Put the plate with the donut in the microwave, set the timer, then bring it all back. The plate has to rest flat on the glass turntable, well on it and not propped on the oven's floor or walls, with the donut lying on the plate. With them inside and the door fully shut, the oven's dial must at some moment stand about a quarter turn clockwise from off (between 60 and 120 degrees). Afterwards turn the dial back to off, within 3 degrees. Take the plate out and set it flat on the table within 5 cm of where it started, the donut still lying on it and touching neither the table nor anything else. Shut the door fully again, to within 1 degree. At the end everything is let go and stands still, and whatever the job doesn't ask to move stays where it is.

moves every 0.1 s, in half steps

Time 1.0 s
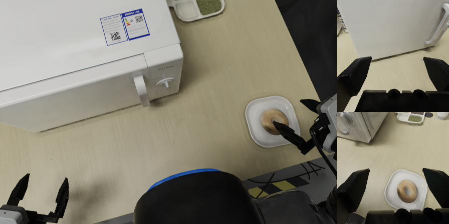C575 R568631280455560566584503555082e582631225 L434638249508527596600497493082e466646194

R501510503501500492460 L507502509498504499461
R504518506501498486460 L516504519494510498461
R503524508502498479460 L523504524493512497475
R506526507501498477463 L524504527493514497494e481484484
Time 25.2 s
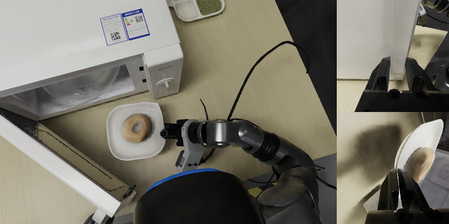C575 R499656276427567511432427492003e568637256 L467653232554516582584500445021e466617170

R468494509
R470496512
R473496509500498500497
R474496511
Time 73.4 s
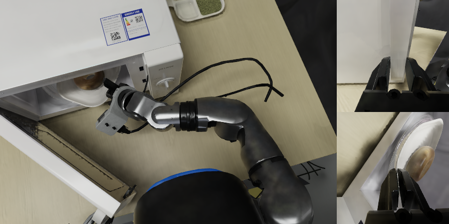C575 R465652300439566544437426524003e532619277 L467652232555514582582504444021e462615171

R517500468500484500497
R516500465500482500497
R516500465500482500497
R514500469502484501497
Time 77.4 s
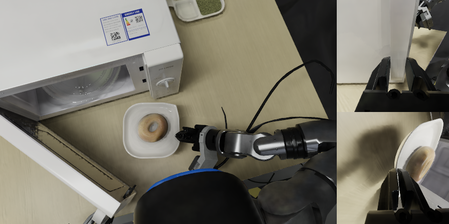C575 R509657274428565521433426500003e579612265 L467652232555514582582503444021e462615171

R534510483497506501497e528492468
R528504489
R526502493500506500497 L506502507
R532508489496508499497 L511502515498496499490
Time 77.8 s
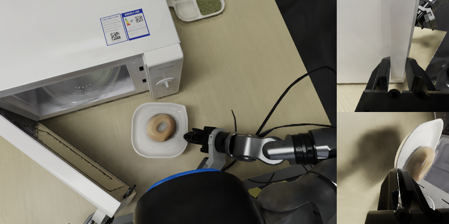C575 R515658274428565525433425503003e583609260 L467652233555514582583503444021e463615171

R535510488496510499497 L516502519
R536510490496510499497 L517502522498496499490
R536510490496510499497 L517502522
R537510489496510500497 L519502523
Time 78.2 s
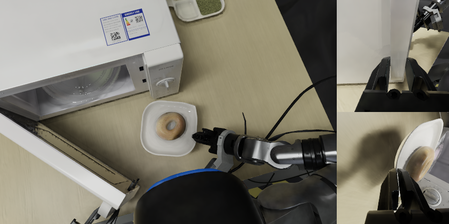C575 R521659274430565529434425507003e586606257 L470652236553515583584503446021e464615171

R531510486496510500497 L516502519498498499490
R530510488496510499497 L516502524
R530510490496512499497 L519502527497498501490
R535510492496514499497 L522502532497496501490
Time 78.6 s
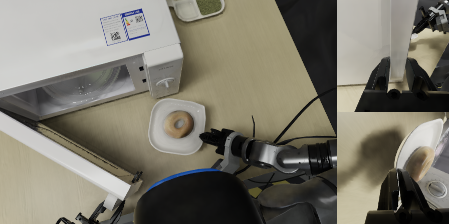C575 R525659274432565534435425511003e587604255 L472652239552516584585502447022e464616171

R533510492496514499497 L521502534
R535512492496514499497 L521502534500496500490
R533512492494514498497 L520502531
R530512490494512498497 L516502526499496502490
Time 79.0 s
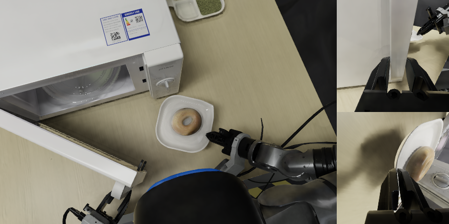C575 R530660274434564539436424515003e588601253 L475652244550516585586503449022e465617171

R532512491494514498497 L515502527
R537514489493516497497 L516502530497496501490
R540516490493518497497 L517500533
R540516490493520497497e507494481 L515500532498494499490
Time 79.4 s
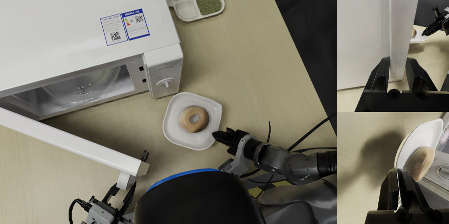C575 R535661274437564545438424521003e589600252 L478652249548518586587503451022e465620172

R540514490493520497497 L515500534498494499490
R532508495497514497497 L512500529
R528506500499514497497 L512502529500496500490
R534512490494518498497 L512500530500494500490e507526509
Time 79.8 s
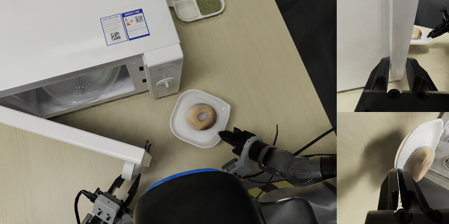C575 R539661275441563551441424526003e589599250 L480652254546518587588503453023e465623173

R541514488493520495497 L512500535499494502490
R542514486493520495497 L512500535497494501490
R538514485493520497497 L513500533
R539514483491520496497 L510500534498494499490
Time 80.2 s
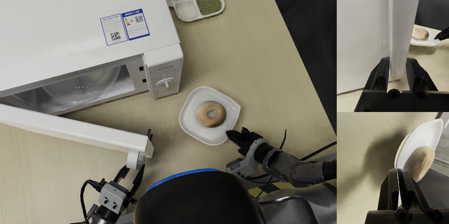C575 R544662275447563557444424533003e589598249 L482652259543519588589503455023e465627175

R541514484491522496497 L510500534500494500490
R541514482491522496497 L510500536499494502490
R542514480491522496497 L510500536497494501490
R536514480491518496497 L508500529497494501490
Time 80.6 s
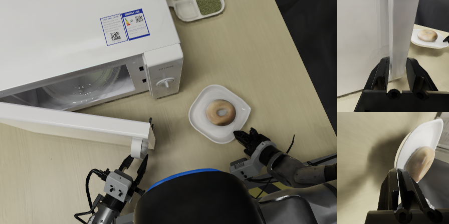C575 R549663275455564562449424540003e590598248 L484652265541520589590503458023e464632179

R536514480491520496497 L506500528498494499490
R536514480493522497497 L507500533500494500490
R541514477491524496497 L506500535500494500490
R541514477491524496497 L506500535497494501490
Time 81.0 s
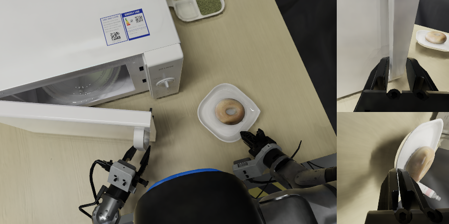C575 R553664274462564567454424547003e590598248 L485652270539520590592502460024e464637183

R532512478491516496497 L505500526
R532512478491518496497 L502500527497494501490
R535512477491520496497 L504500529500494500490
R542514476491524496497 L503500536499494502490
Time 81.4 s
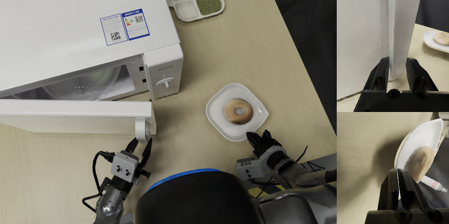C575 R557664274470565570459425552003e590598247 L486652275537521591592502462024e464640187

R540514475491524496497 L503500536499494502490e492522538
R528512477491516496497 L501500524
R530512478491518496497 L501500524
R531514476490520498497 L500500528498494499490
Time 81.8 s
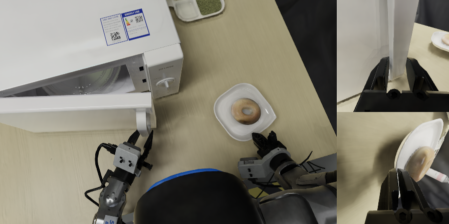C575 R561665273477565573465425556003e590598247 L486652279535522591593503464024e463644192

R541516473491524496497e505502483 L501500535498494499490
R541516473491524496497e505502483 L499500536498492499490
R540512479493524497497 L499500536497492501490
R536510486494522498497 L498502533497494501490
